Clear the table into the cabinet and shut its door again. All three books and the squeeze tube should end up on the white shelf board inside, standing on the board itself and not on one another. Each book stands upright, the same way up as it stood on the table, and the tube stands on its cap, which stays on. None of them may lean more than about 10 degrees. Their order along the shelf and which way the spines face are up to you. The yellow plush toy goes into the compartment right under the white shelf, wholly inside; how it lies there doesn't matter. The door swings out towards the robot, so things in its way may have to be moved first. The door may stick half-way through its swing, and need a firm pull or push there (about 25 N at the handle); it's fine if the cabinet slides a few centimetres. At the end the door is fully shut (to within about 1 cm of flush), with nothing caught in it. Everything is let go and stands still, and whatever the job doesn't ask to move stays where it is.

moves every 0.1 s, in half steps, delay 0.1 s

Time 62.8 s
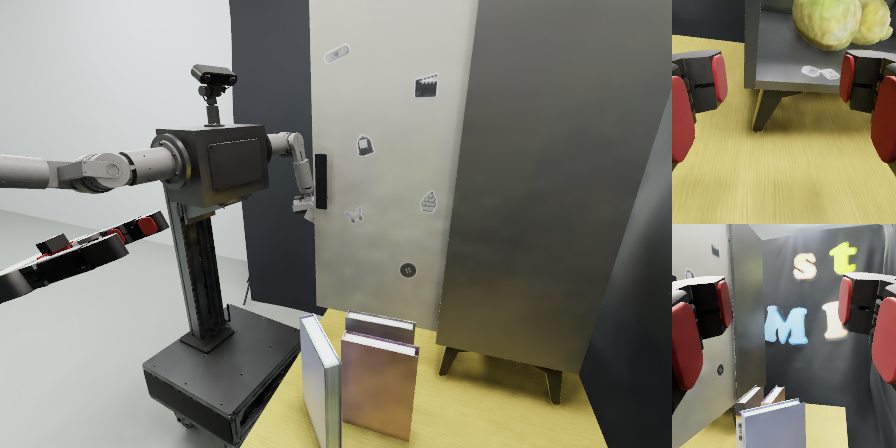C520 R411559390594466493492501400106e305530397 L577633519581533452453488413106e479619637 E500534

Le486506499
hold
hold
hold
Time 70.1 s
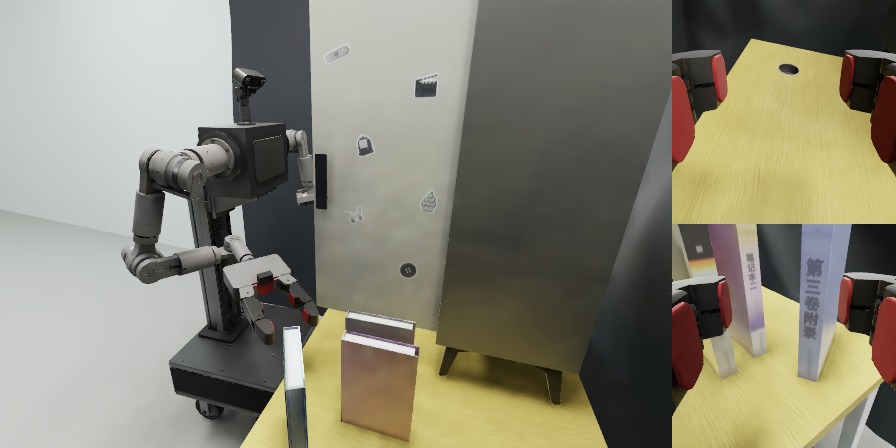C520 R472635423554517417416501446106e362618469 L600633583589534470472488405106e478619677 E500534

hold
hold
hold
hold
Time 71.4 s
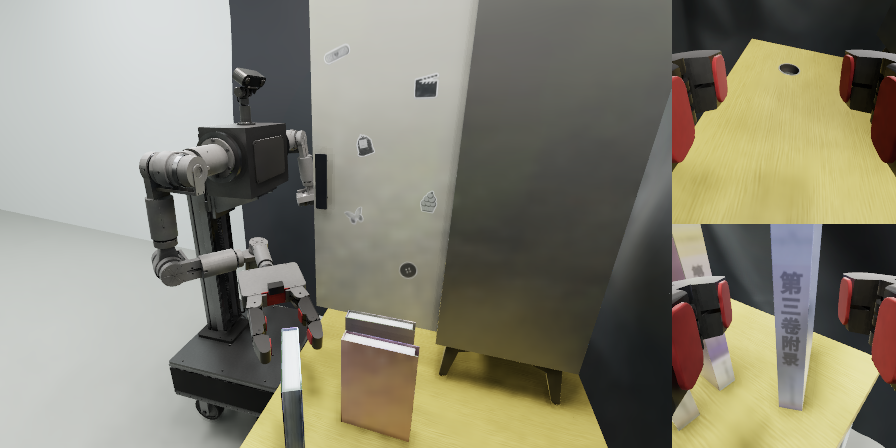C520 R475635403535518408407501464106e377622471 L600633583589534470472488405106e478619677 E500534

R511500424
R507500448
R505498467
R502500487
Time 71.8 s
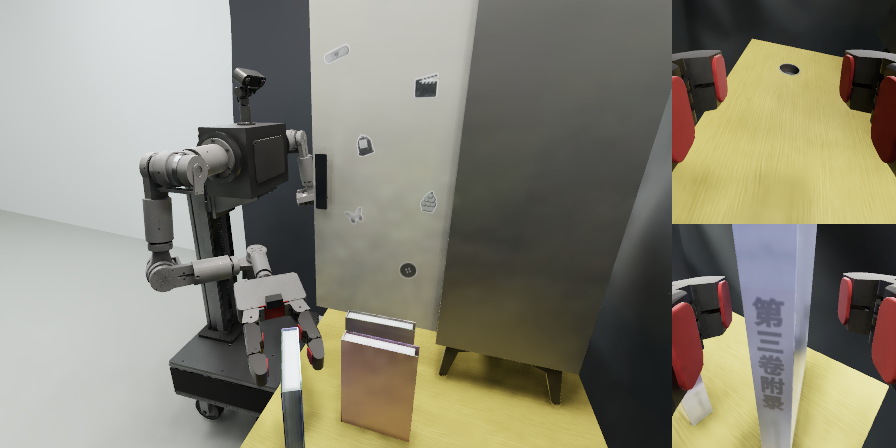C520 R476635390535517408406499465106e376621462 L600633583589534470472488405106e478619677 E500534

hold
hold
hold
R502500499500500500460
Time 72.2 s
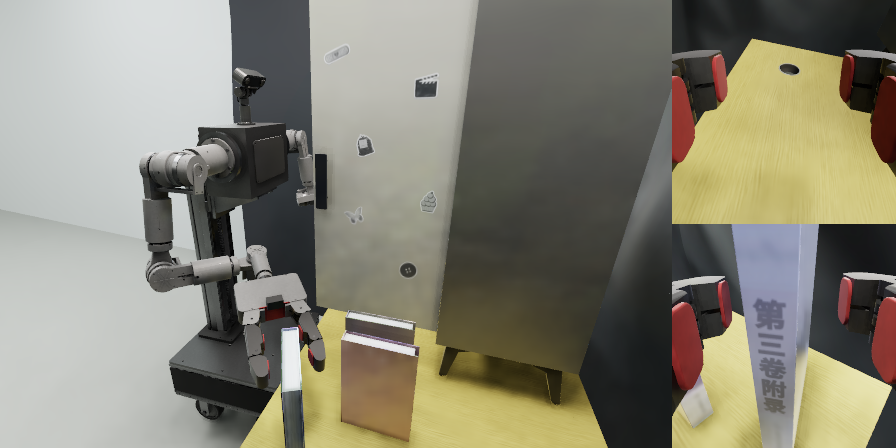C520 R477635389535518408407500465106e376621461 L600633583589534470472488405106e478619677 E500534

R501500498500500500460
R499500498500500500460
R499500498500500500460
R501500498500500500475
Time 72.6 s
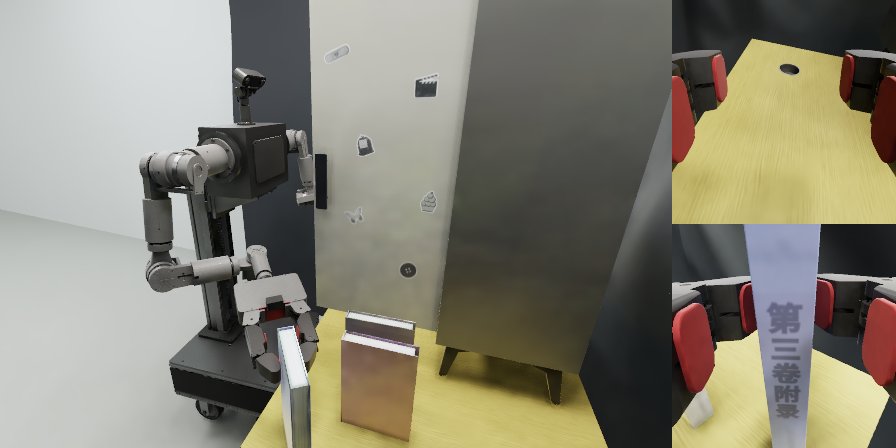C520 R477636388535518408406501465025e376621461 L600633583589534470472488405106e478619677 E500534

R501500496500500500494
R501498496
hold
R501500498
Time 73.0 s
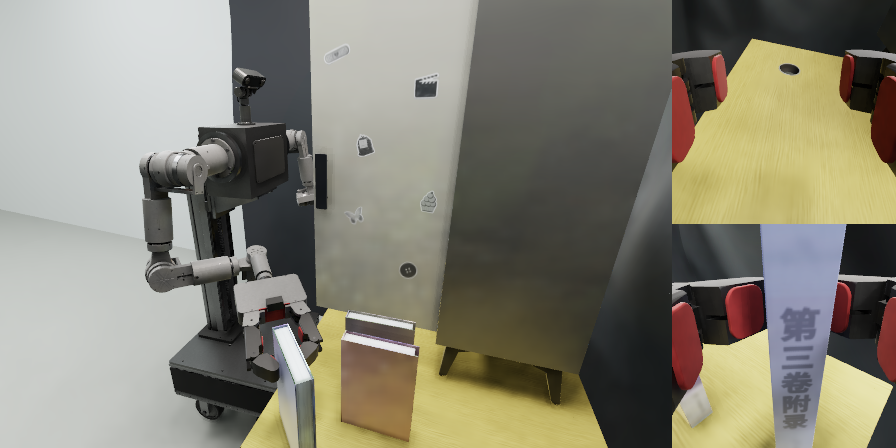C520 R477636388535518408407500465010e376621461 L600633583589534470472488405106e478619677 E500534

hold
R499492502
R498486507
R500478506
R501470502
R499472498
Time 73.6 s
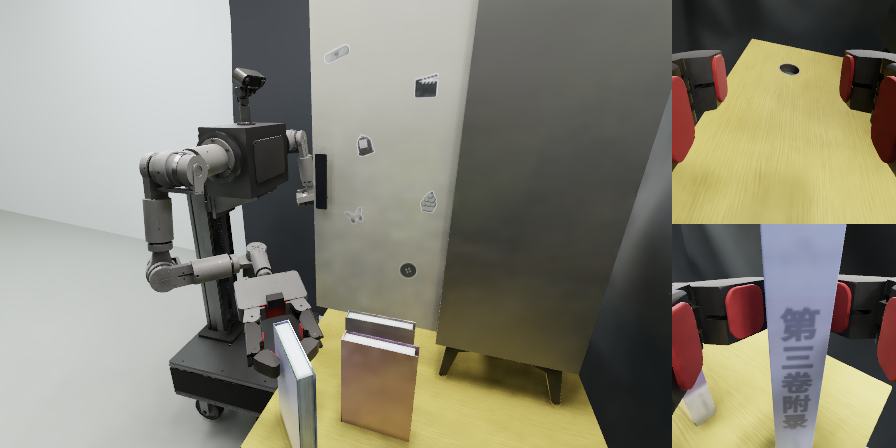C520 R477634389535519408407500464010e376621461 L600633583589534470472488405106e478619677 E500534

R499478498
R500488500
R500494500
hold
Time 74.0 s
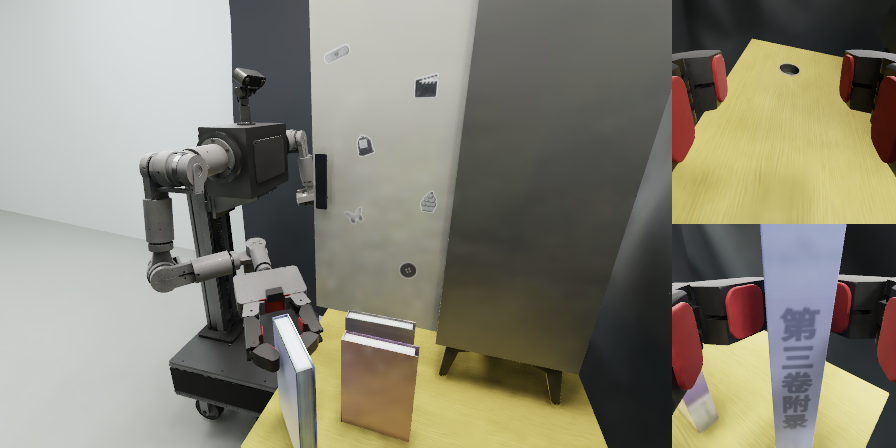C520 R477630389535519408407500464010e377621461 L600633583589534470472488405106e478619677 E500534

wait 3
R498500501498496501497
R496502501496492501497
R489502505496480499497
R484504509494468500497
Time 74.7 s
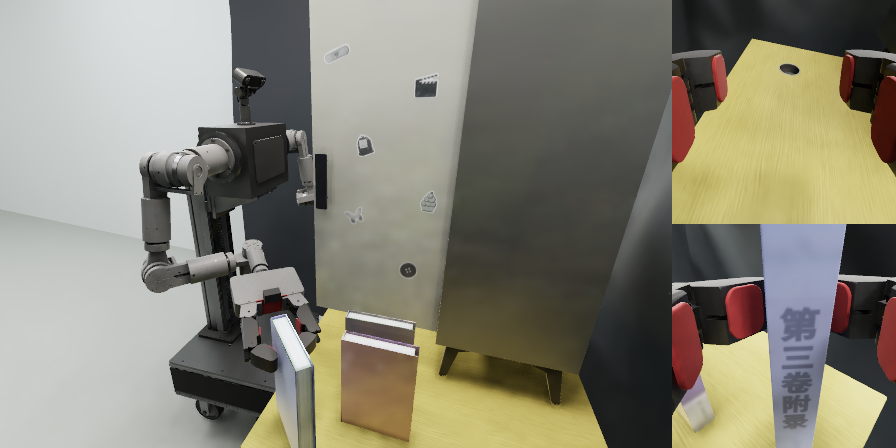C520 R476630389539517410408500460010e371618457 L600633583589534470472488405106e478619677 E500534

R474502516492458502497
R469500522493454504497
R465496537495450506497
R462494549496448507497
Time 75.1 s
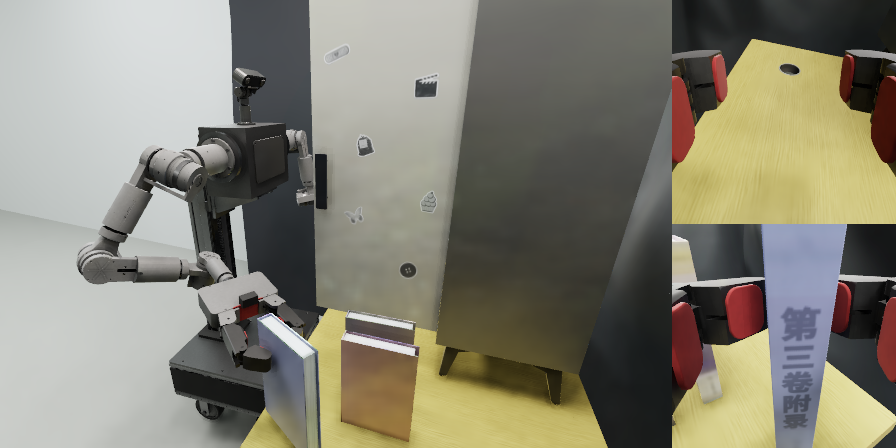C520 R471630393564514424424497435010e348598438 L600633583589534470472488405106e478619677 E500534

R459490573499446504497
R451490590501446504497
R450482607503446503497
R447478616504444505497
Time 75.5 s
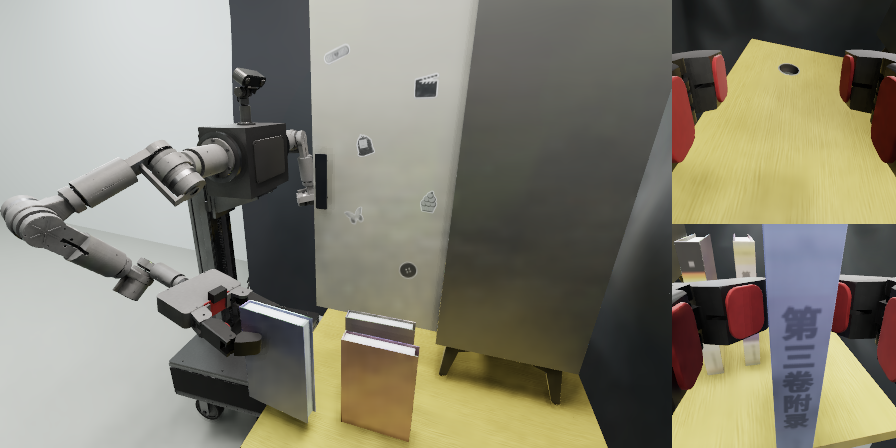C520 R462628405585515449449496414010e341567418 L600633583589534470472488405106e478619677 E500534

R446472620506444505497
R446470620504444505497
R450466619504446505497
R454464618502444506497
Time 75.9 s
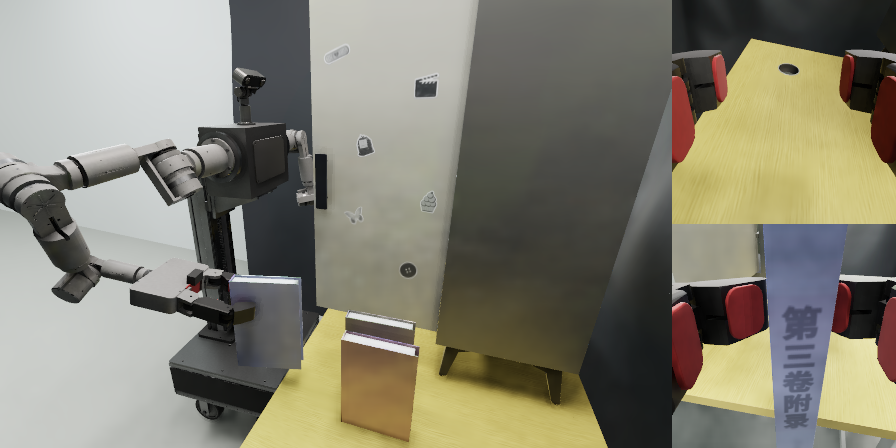C520 R451622429597518486486498401010e354547407 L600633583589534470472488405106e479619677 E500534

R469460620501442504497
R480458623501442504497
R509458620501444504497
R534460619501448504497
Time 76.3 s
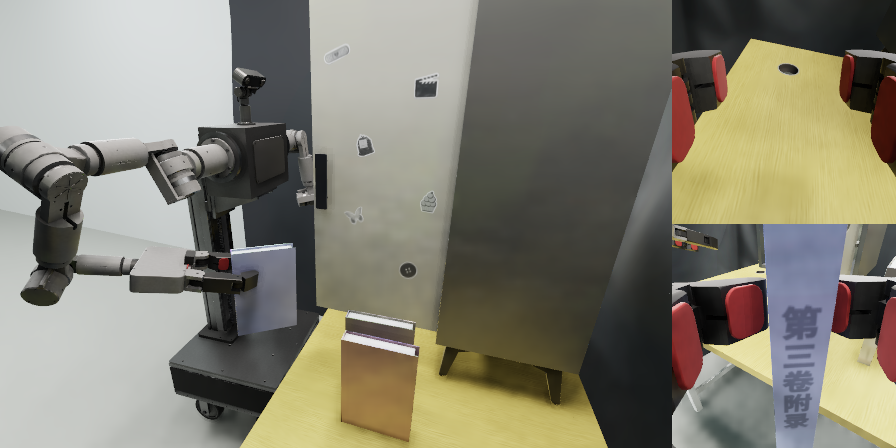C520 R445613457593521530531499405009e375535401 L600634583589534469472488405106e479619677 E500534

R550464617501454502497
R557470614502456501497
R561474611502460499497
R561478613502466499497e602460532
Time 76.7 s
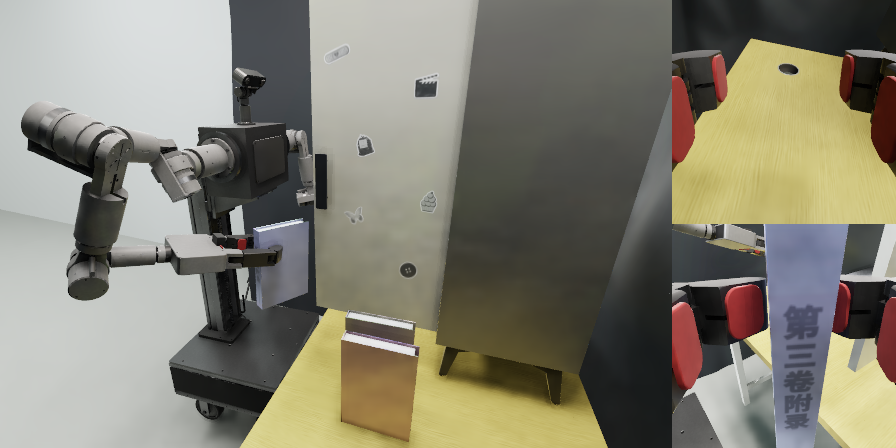C520 R456605480578520559561500420009e399523403 L600634583589534469472488405106e479619677 E500534

R561482613504472499497e593474533
R564486615504474499497
R564486615504478499497
R563486615506484500497
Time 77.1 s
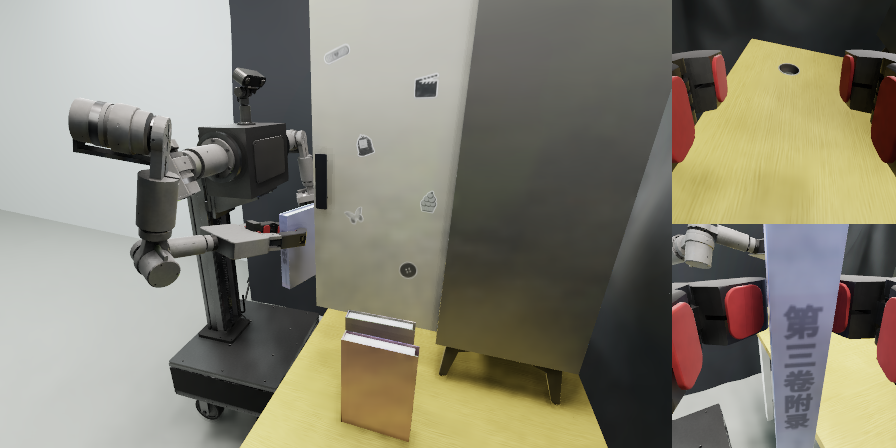C520 R468601500566518573574499433009e415518409 L600634583589534470472488405106e479619677 E500534

R565488612506490500497
R569488611504494501497
R574486607505498503497
R580484601505502503497
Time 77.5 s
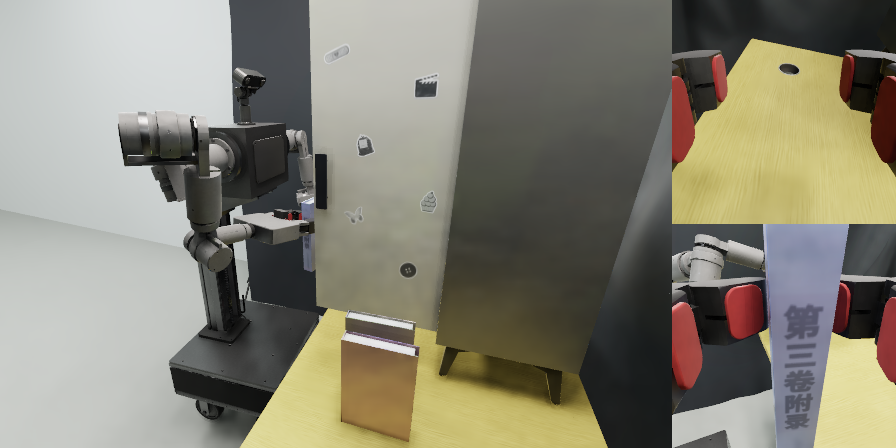C520 R485597526560514579580501439009e432518417 L600634583589534470472488405106e478619677 E500534

R591482588502506501497
R600480577502508501497
R612476554500512500497
R617472536498516499497
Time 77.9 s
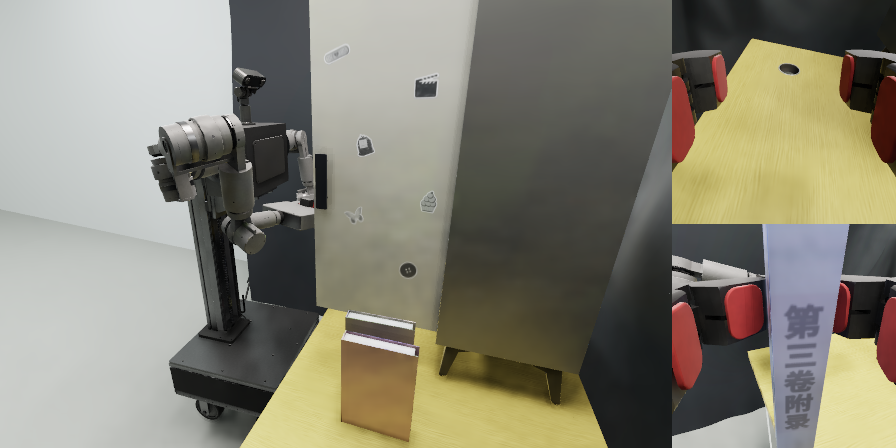C520 R506593543564513576577502436009e444518427 L600634583589534470472488405106e478619677 E500534

R619468508496520499497
R621464491496522499497
R617460473496524501497
R613458460497528503497
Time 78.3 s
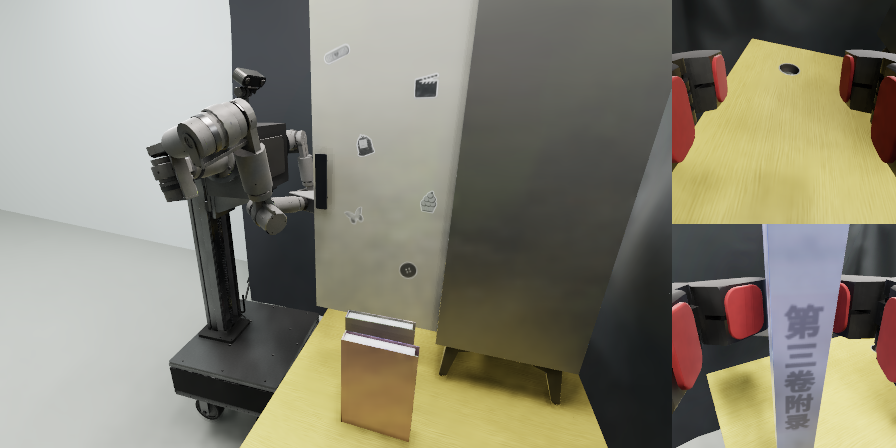C520 R531585543574514565566498425009e446511435 L600634583589534470472488405106e478619677 E500534

R604454448495532506497
R597448442495534506497
R583446436498536507497
R571446431498536507497e468424568
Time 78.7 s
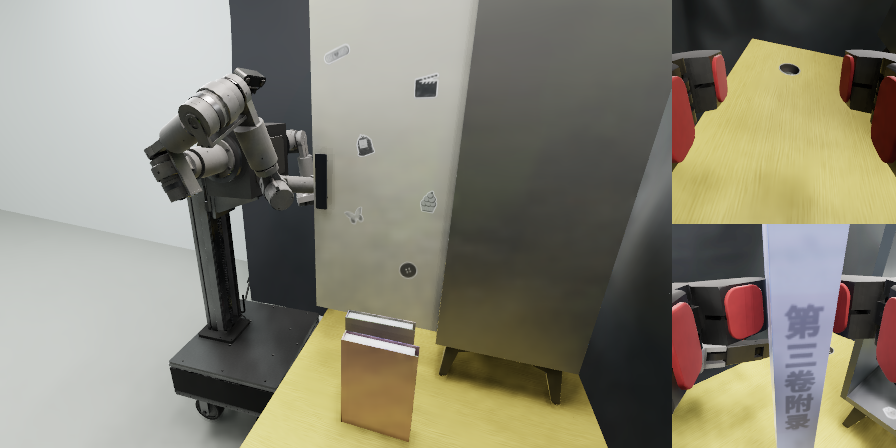C520 R550576533586517549550498413009e443500441 L600634583589534470472488405106e478619677 E500534

R553448432500536506497e462426576
R540448432500536506497
R526454432502536506497
R515454433501536504497
